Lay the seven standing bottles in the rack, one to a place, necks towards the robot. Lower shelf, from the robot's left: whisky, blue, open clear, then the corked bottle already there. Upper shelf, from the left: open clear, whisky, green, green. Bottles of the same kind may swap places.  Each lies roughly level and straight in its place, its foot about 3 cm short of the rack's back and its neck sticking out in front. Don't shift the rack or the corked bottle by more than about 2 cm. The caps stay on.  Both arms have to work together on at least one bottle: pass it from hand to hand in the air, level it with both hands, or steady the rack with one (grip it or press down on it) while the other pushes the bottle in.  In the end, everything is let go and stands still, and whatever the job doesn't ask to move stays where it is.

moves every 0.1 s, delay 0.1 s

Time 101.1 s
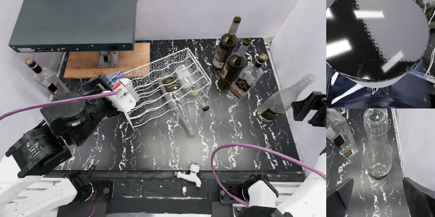C565 R614633314506540592600500493077 L469614318541526587550574455057

L513475485513501509490
L516476485513502509490
L525480482512505509490
L525483483511504508490
L526483483511504507490
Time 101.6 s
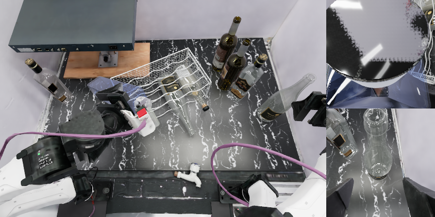C565 R614633314506540592600500493077 L478614310546527585535583455057

L516481489510501503490
L517482489510502502490
L518483488510502502490
L524487484511503503490
L521488487509503502490
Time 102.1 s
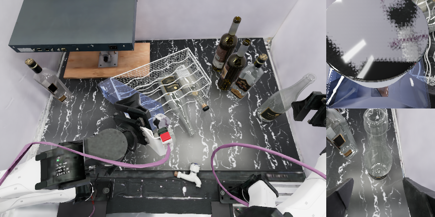C565 R614633314506540592600500493077 L490618302552528580518588457057

L521492487508503502490
L520495487508502502490
L524498484509503504490
L520497487508502503490
L519502487507502503490
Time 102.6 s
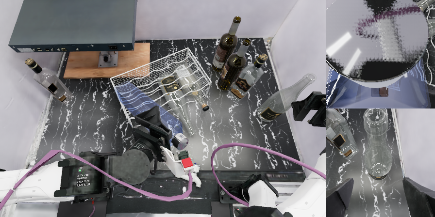C565 R614633314506540592600500493077 L501621294559530576507591459057

L517504488507502503490
L520508485508502503490
L516507488507502503490
L516513487506502504490
L515517488506502504490
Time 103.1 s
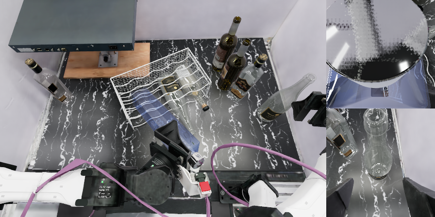C565 R614633314506540592600500493077 L511628285564532570497592461057

L518521485506503505490
L514519488506503504490
L514521488505503504490
L512522490505503504490
L515526488505504504490
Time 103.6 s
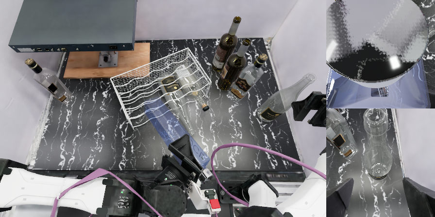C565 R614633314506540592600500493077 L519637279566535566488592463057

L512522490505503503490
L511527490504504504490
L510528493503504503490
L511532494503505504490
L508526495504504503490
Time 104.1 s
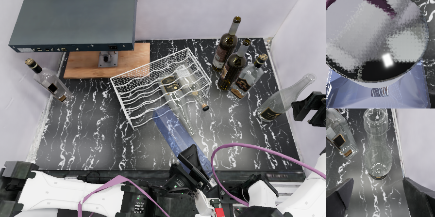C565 R614633314506540592600500493077 L524649275567539563480591464057

L506529497504505504490
L504529500504505503490
L504534503503505503490
L502525503503504502490
L499525509504503503490
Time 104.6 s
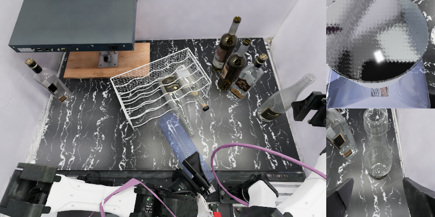C565 R614633314506540592600500493077 L526664272568545557470589466057

L496520515504502502490
L495518520505501501490
L491517522505499502490
L490512520505499502490
L492503515505499500490
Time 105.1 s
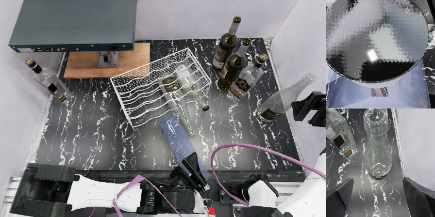C565 R614633314506540592600500493077 L525676275567550555463587467057

L493501511504499499490
L493501509503498500490
L492502508502498501490
L491503508502498501490
L490504507502498502490
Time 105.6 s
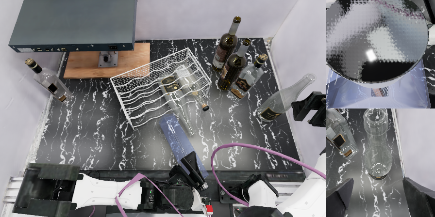C565 R614633314506540592600500493077 L525678276567551554462586467057

L489506507501498502490
L488508507501498503490
L488509507501498503490
L487509508502497504490
L488507509502497503490
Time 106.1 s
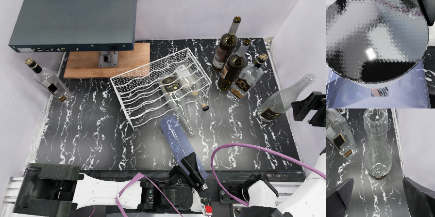C565 R614633314506540592600500493077 L525679276568552552460585466057

L488505509503497503490
L488503509503497502490
L488502509503497502490
L488502509503497502490
L489501509503497502490
L490500509503497501490
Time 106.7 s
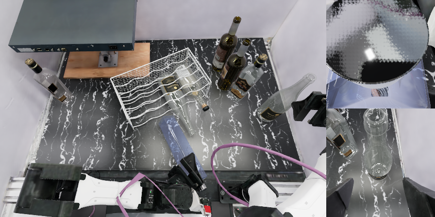C565 R614633314506540592600500493077 L523681276566554552459584466057

L494496507503497500490
L497493505503498499490
L500491503503498498490
L500491503502499498490
L501492502
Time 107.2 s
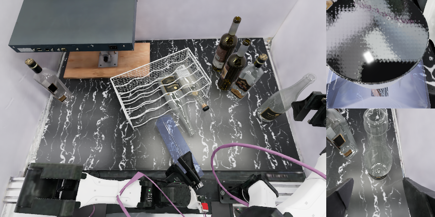C565 R614633314506540592600500493077 L521683278564554554457584466057

L501493501
L502493500
L502494500
L502496500
L501498500
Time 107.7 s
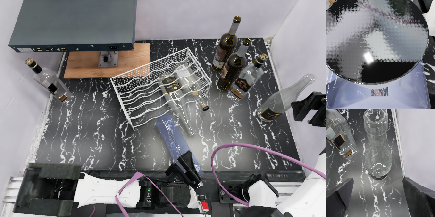C565 R614633314506540592600500493077 L521681278564553555458585467057

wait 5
L501498501501499498490
L501496503503499496490
L500496504504499494490
L497499505504500494490
L495502508504500496490
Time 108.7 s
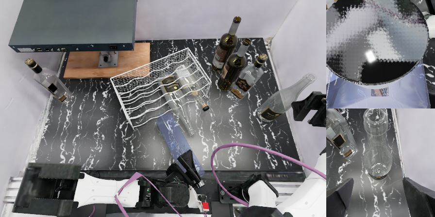C565 R614633314506540592600500493077 L522680279567549556463587468057

L494503512503501498490
L495501514
L496501515502501500490
L497501512502503500490
L499502510501504500490
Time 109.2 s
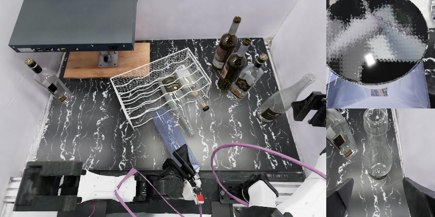C565 R614633314506540592600500493077 L518681286565546561465589471057

L498504512501506500490
L497505514502506500490
L496507518503506500490
L496507519503506500490
L497507520503507500490
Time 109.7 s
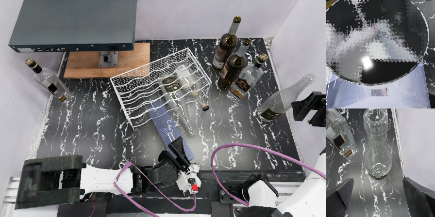C565 R614633314506540592600500493077 L513683293564544563463589474057

L498509521503507501490
L498512520503508501490
L498514520503508502490
L498516519503509503490
L499515519502509502490
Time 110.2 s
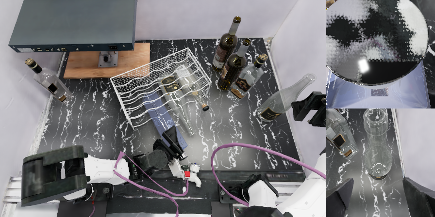C565 R614633314506540592600500493077 L508684305562542566462590478057

L499512519502509501490
L499511520501509500490
L500510518501508500490
L500510517501508499490
L504512511500508499490
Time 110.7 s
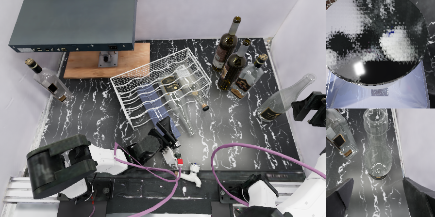C565 R614633314506540592600500493077 L502686317561542568460590481057

L506514506499508498490
L508515501498508498490
L509516498497507498490
L508517494496507499490
L506518492495506500490
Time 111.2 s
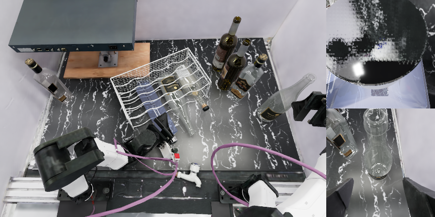C565 R614633314506540592600500493077 L500690321560543568459589481057

L507517491495506500490
L507515492495506500490
L507515492496506500490
L507515492496506500490
L507515493496506500490
L508510494497506499490
L509506496499505498490
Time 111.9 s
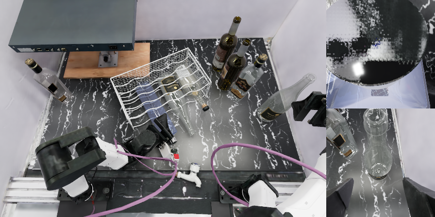C565 R614633314506540592600500493077 L499691321561543567458589481057

L509504496499505498490
L509502497500505498490
L508502496499505498514
L508503496499505498514
L508503496499504498514
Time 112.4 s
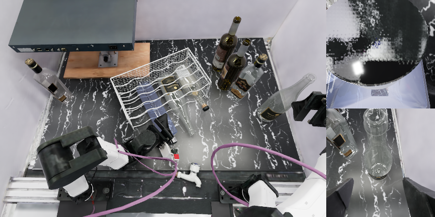C565 R614633314506540592600500493077 L500690321562541567459590483069

L507507495497504499500
L506509495497504499500
L506509495497504499500
L505508496497503500500
L503508496497502500500
